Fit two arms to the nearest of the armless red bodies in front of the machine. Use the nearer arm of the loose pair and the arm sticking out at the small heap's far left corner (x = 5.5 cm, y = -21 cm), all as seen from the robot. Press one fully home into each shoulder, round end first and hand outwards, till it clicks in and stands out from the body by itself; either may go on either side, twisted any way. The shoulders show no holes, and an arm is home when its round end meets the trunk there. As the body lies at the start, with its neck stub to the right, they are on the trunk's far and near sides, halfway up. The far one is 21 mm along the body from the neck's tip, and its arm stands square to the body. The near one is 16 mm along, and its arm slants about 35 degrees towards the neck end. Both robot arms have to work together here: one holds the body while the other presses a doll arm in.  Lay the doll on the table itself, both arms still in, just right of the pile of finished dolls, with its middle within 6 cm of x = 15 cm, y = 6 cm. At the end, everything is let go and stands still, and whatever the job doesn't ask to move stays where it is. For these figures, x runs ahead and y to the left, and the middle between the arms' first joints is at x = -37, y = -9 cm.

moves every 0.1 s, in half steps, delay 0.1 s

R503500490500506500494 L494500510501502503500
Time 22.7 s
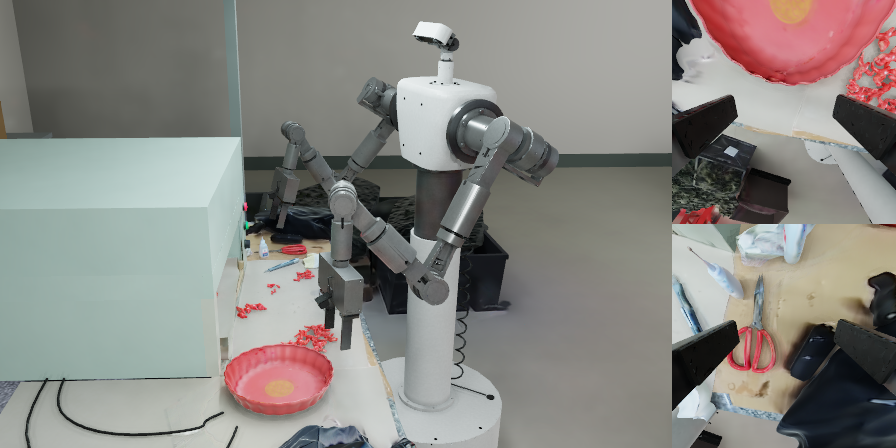C520 R446695789476596490467501595094e501679825 L497690579496600499465500594094e553664592

R505496480502510501494 L487502523501506507500
R505496475502512501500 L484502528502508508500
R507494476500512500500 L486502529502508508500
R507494476499512502500 L486502529501506507500
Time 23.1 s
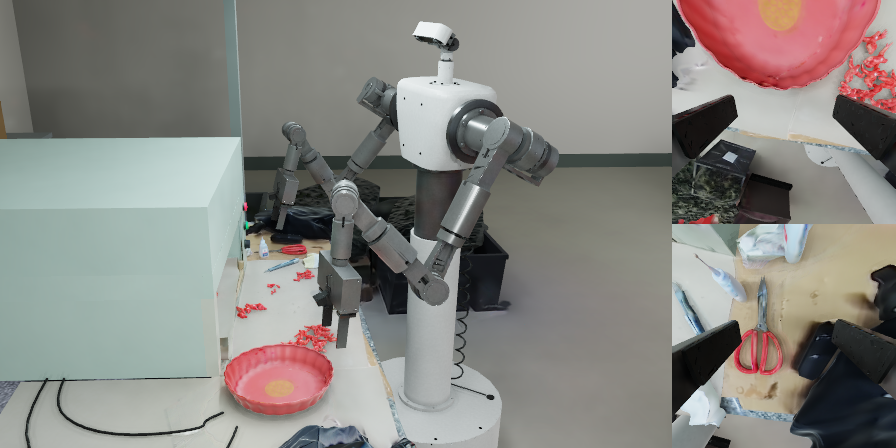C520 R446695786475597493475501597089e501680821 L495690582492600499469498595094e553665594

R506496478501510503500e492498489 L487502527502506505500
R506496478502510501492e490496490 L485502526503506506492
R504496477502512501492 L485502526502506508492
R505494475502512501500 L486502529501508507500
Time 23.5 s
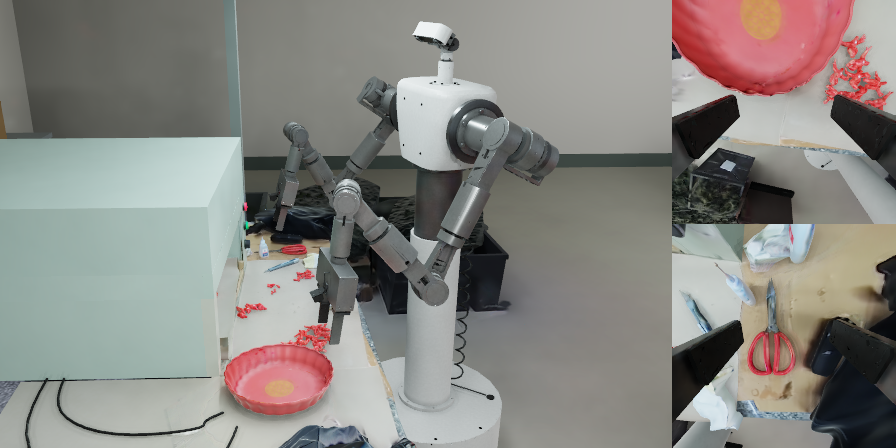C520 R448694781474596495484500599084e500680817 L492690587487599501473495596089e554667596

R507496476500512500500 L486502529501508507500
R507496476499512502500 L484502528502506508500
R506496478501510503500 L488502525502506508500
R506496478502510501492 L488502525501506507494
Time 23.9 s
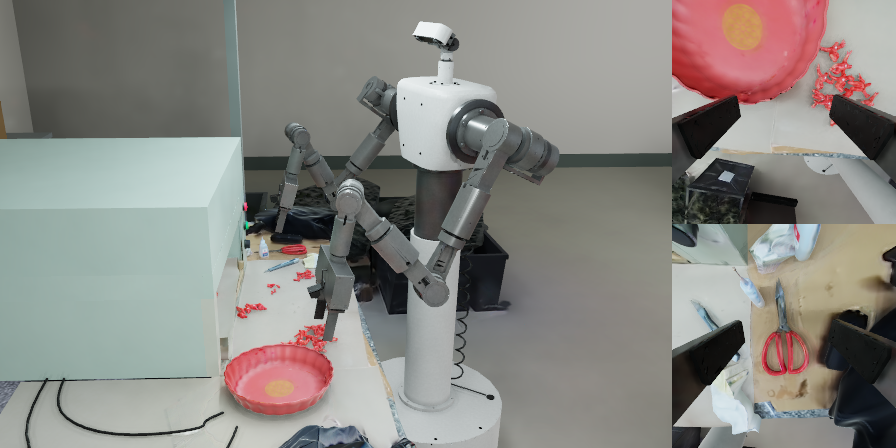C520 R449694776473596498493500600082e500679811 L488691592481598503478493597088e555669599

R506494478500512500492 L486502529501506507494
R507494476500512500500 L486502529502508508500
R505496475502512501500e493494480 L485502526503508506500
R505496475502512501500e493494480 L484502528503506506500e500508525
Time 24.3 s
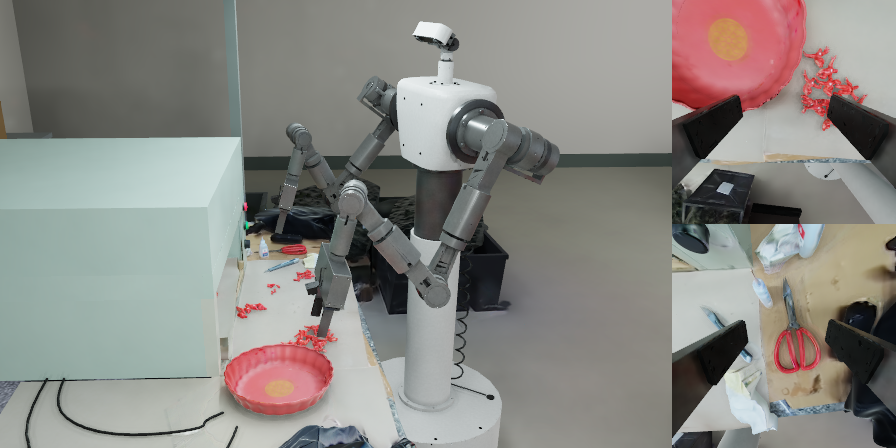C520 R450693771473596501502500600076e500679805 L485691597476597504484492598083e556670601

R505496480501510503500 L487500527501506507500e500508528
R506496478501510503492 L487502527501506507494
R507496476500512500492 L487502527502506508494
R507494476500512500500 L486502529502508508500
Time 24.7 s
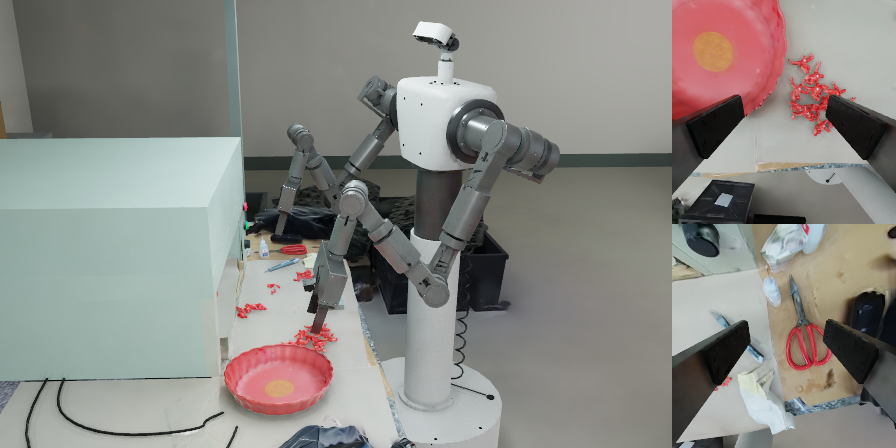C520 R451693767472596503510499600071e499678801 L483692601472596506488490599080e556672605

R507494476502512501500 L486502529502508508500
R505496475502512501500 L486500529502506508500
R506496478499510502500 L487500527502506505500
R505496480499510502492 L487502527502506505494
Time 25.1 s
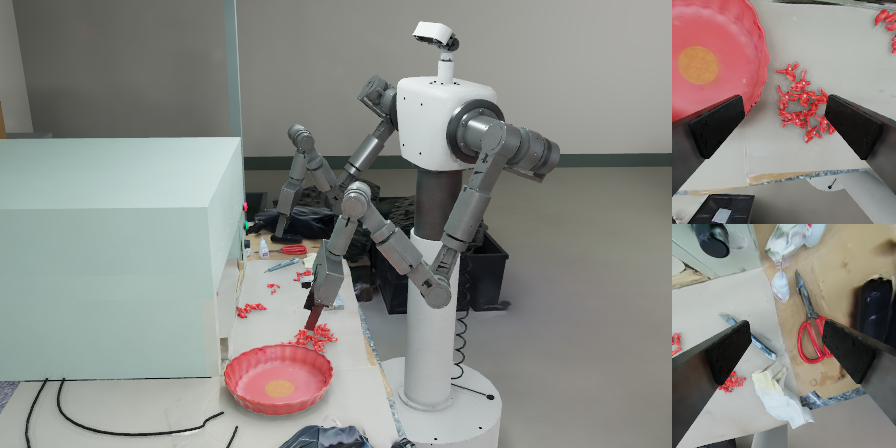C520 R452692761473596507520499598069e500677793 L479692607466594509495488599078e558674607

R504498477502512501492 L487502527502506508494
R503496474502512501500 L487502527502508508500
R502496476500512500500 L486502529501508507500
R504496477500512500500e517494461 L486500529501506507500
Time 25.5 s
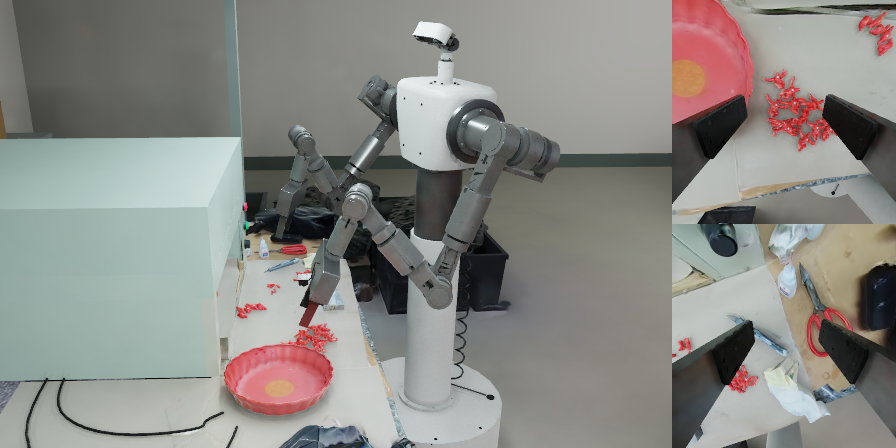C520 R453692757474596510529498596062e501676787 L476693612462592511500488599074e560675609

R503496479501512503500e518496464 L487500527503506506500
R504498477501510503500 L488500525503506506494
R502500476500512500500 L487502527502506508494
R500500475500512500500 L486502529502506508500
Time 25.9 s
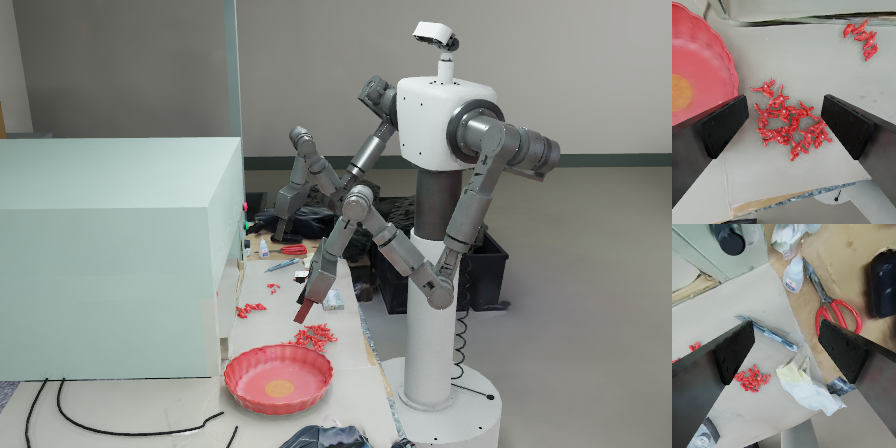C520 R454692752474596513538498593062e504675781 L473693617457589514505487599070e561676610

R499498477501512503500 L486502529501508507500
R499498477501512503500 L486500529501508507500
R499498477500510500500 L488500525503506506500
R498500476500512500500 L487500527503506506494
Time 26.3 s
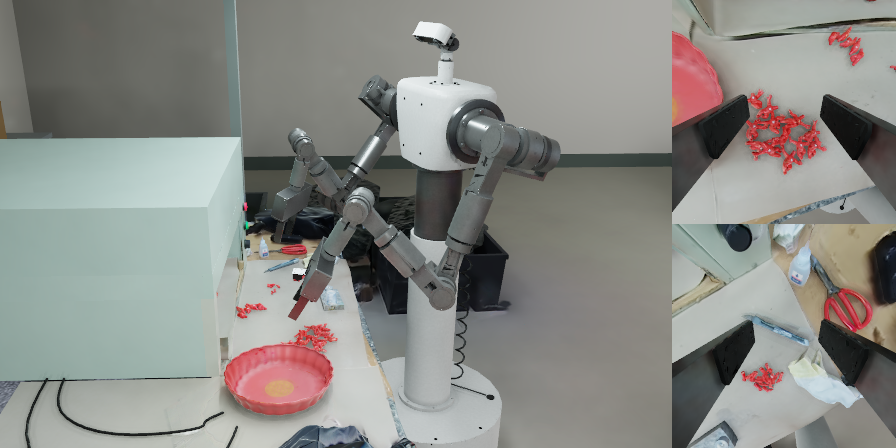C520 R454693747475596515546498589062e505673775 L470693622453587517511487598069e563677612

R498500476499512502500 L486502529502506508494
R498500476499512502500 L488502530502506508500
R498500476502512501500 L489502528501508507500
R498500476502512501500 L486500529501508507500e507502492
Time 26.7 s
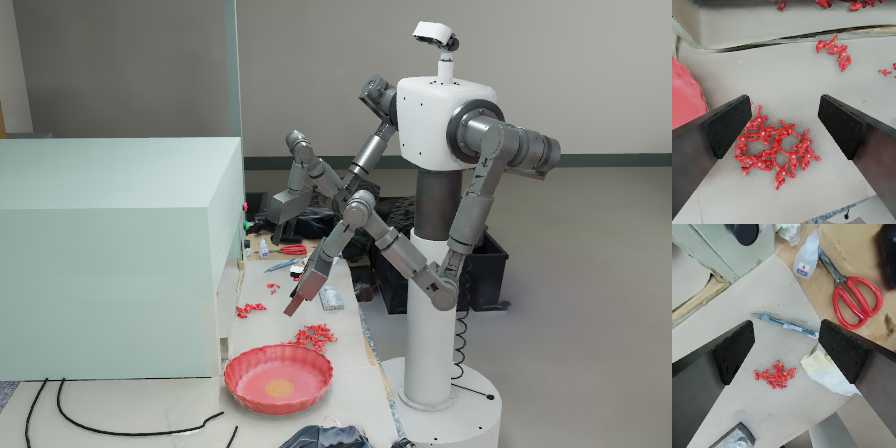C520 R454693742476596518554498584062e506671770 L467693627449584520517486598065e565679614

R497498477500512500500 L487500527503506506500e508502491
R497500477500512500500 L489502524503506506494
R498500476501512503500e484488491 L487502527501506507494
R498500476501512503500e481488494 L486502529501506507500
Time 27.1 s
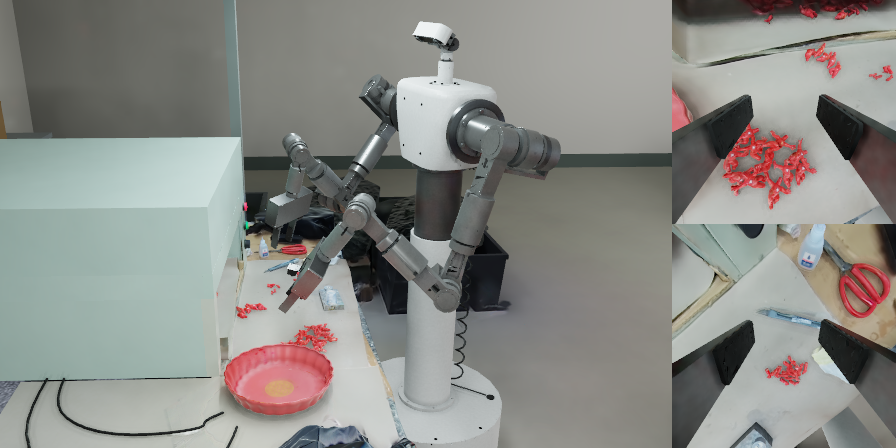C520 R454694736478595520562498579062e507669765 L464694632446581524522487597061e566679613

R495500476500510500500 L486500529503508506500
R495500476500512500500 L488500530503508506500
R497498477501512503500 L490500526502506508500
R497498477501512503495 L488500525502506508494e508502493
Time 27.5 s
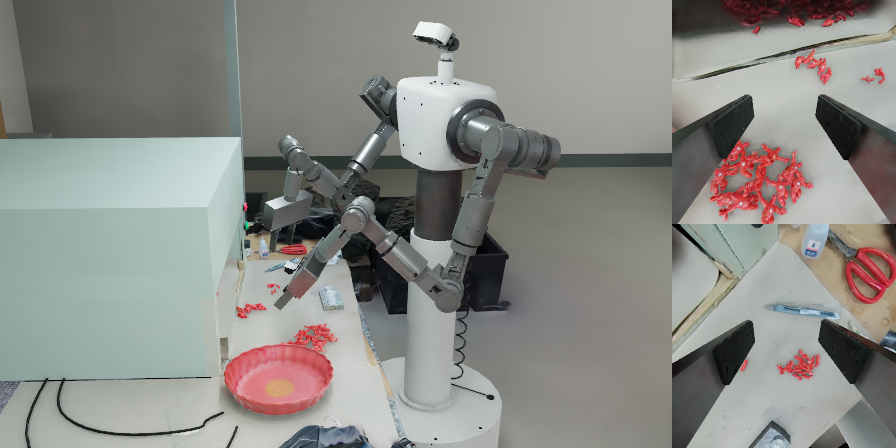C520 R453694732479595523568497573062e505666763 L461694636443578527527487595060e567680614

R497500477500512500495e479484493 L487500527502506505494e504500489
R498500476500512500500e475484495 L487502527502506505500
R496498475501512503500 L486500529502506508500
R495500476501512503500 L486500529502508508500
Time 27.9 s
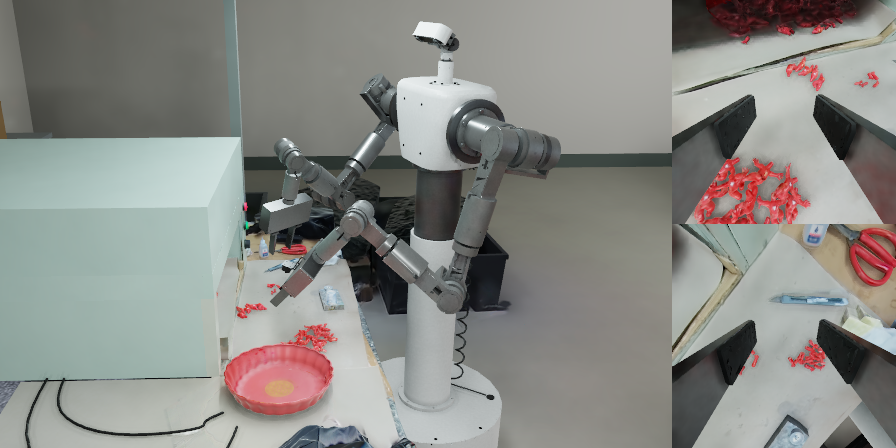C520 R453695726481595525575498566058e503662759 L457694642440574530533488594055e568681613

R497500477500510500500 L489500528503508506500
R497500477500510500500e478482494 L490500526503506506494
R498500476500512500500e473480494 L487500527501506507494
R494498478501512503500 L486500529501506507500
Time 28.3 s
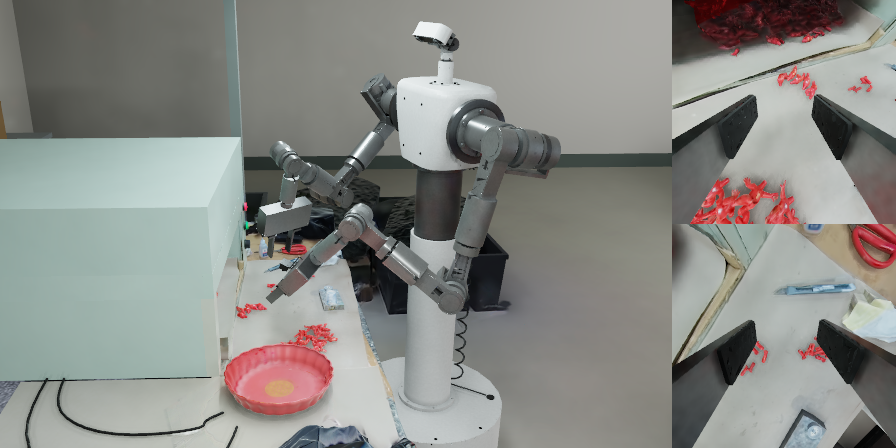C520 R453695721483595527581498559058e502659756 L455695647438570534538489592052e569681614

R495498476501512503500 L488500530502506508500e503500490
R496500475500512500500 L488500530502508508500e502500488
R497498477500512500500e480478491 L488502525502506505500
R496498479499512502500e476478493 L487500527503506506495
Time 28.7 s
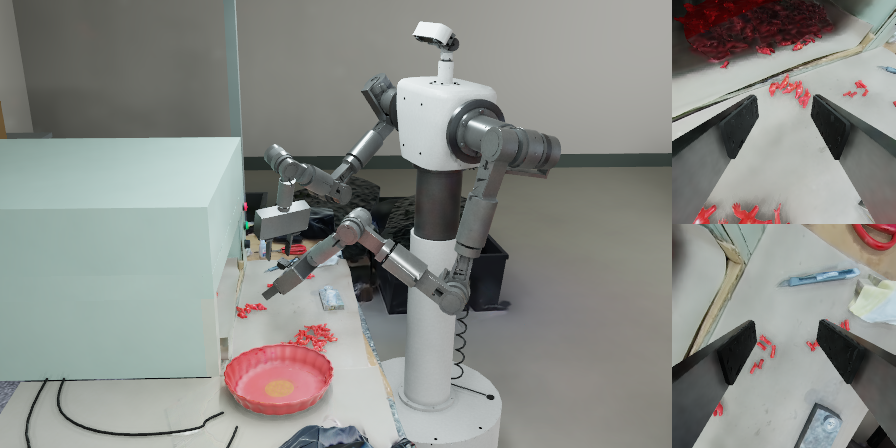C520 R452696717485595529585498552058e500655752 L452695651436567537543491590051e570681613

R493498480501512503500 L486498529502508508495
R495500476502512501500 L489500528503508506500
R496498475500512500500 L488500530503506506500
R497498477499512502500 L486500529502506508500
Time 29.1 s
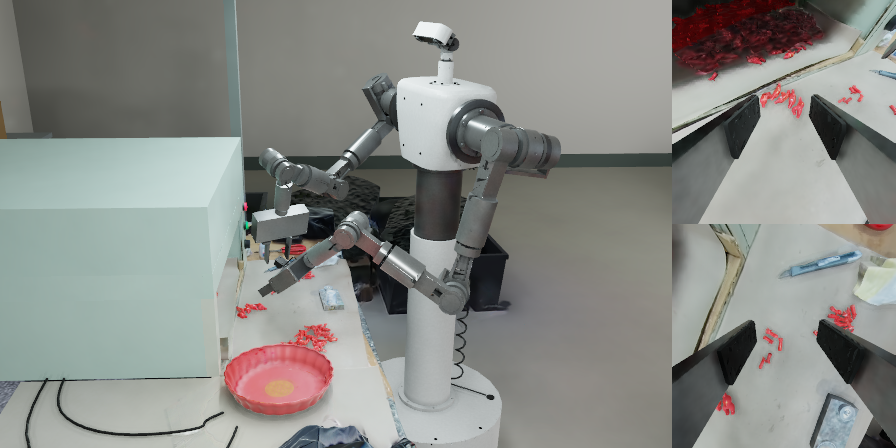C520 R452697711488594531590498543058e497650749 L448695657434563542548492587047e570681614

R496498479499512502500e483476490 L489500528502506508500e498498492
R496502479502516501500e478470490 L490500526502508508494e499498486
R494504478502518501500 L488502525501510510494
R494502478499518502500 L487504527503510511500
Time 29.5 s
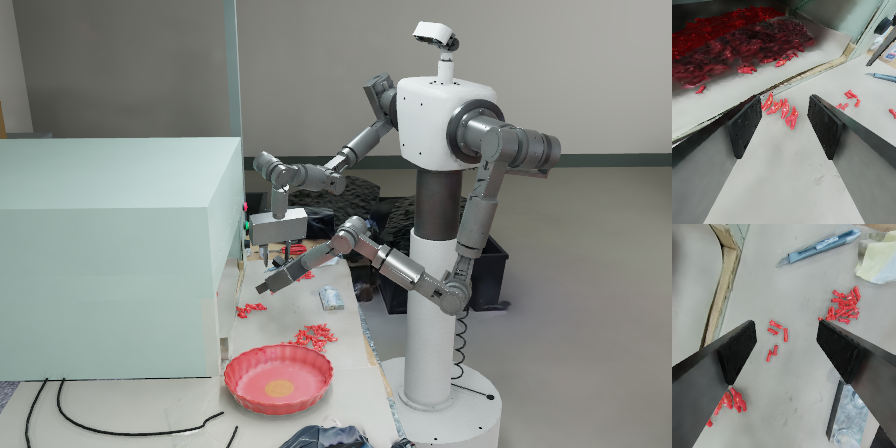C520 R452698707490594532594498535058e495645746 L446696662433559545552494585044e570681613

R496502479499516502500 L490502526504510509500
R495500488502510501500 L496500516503506504500
R495502493502512501500 L495504513502506505500
R496508491499518502500 L494510515503508511500
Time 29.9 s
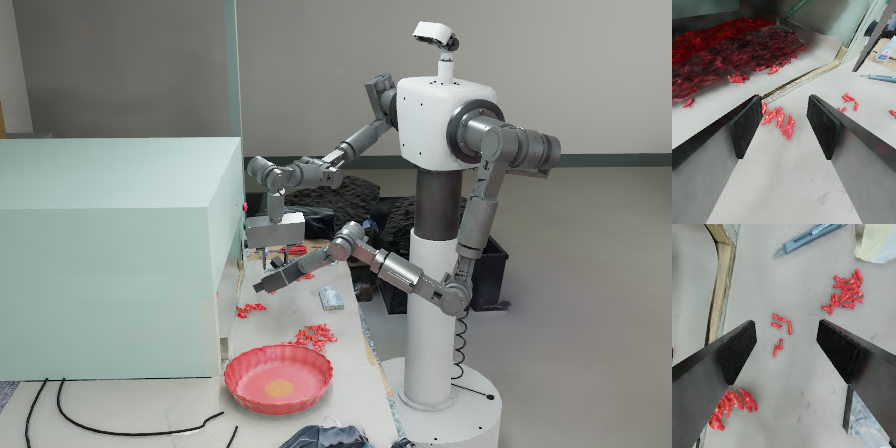C520 R451699703494594534597499523058e492638743 L444697666432553551558497581042e570681611

R494508490499518502500 L496512516503510511500
R496508491502516501500 L497508514503510511500
R496502495502510501500 L500504509502506505500
R493500501 L502506505
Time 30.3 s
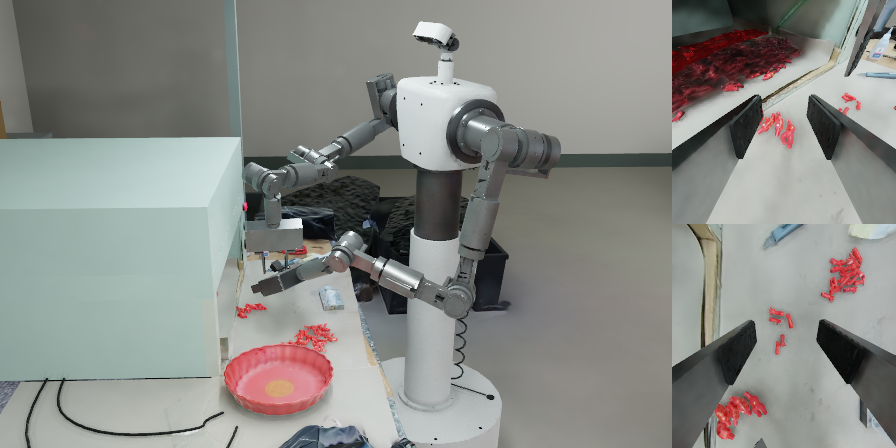C520 R451701701497594535599499511058e489633742 L442700668432547555563501577042e572681608

R495506502 L501510507
R496508500 L501510507
R496508500 L502508505
R497506501 L502506505
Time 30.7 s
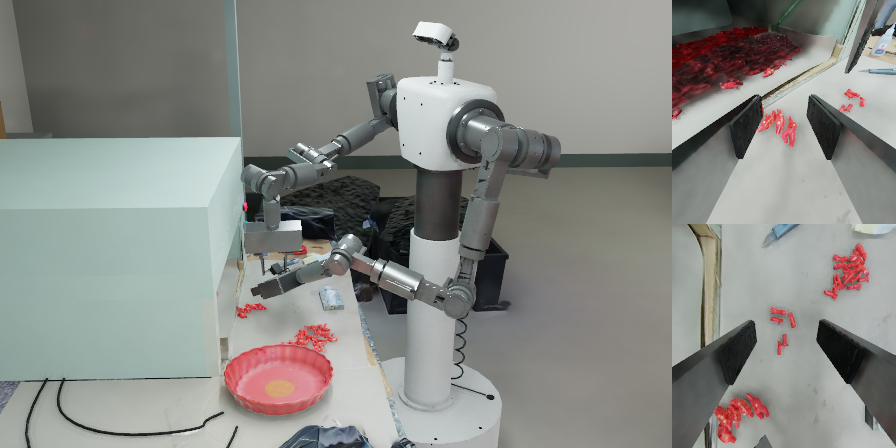C520 R451703701497594535599499511058e488632742 L442701668432547555564502577042e572681607

R497506501 L502506505
R497504501 L502506505
R496504500 L502504505503500499494
R495504502 L502504505503500499494
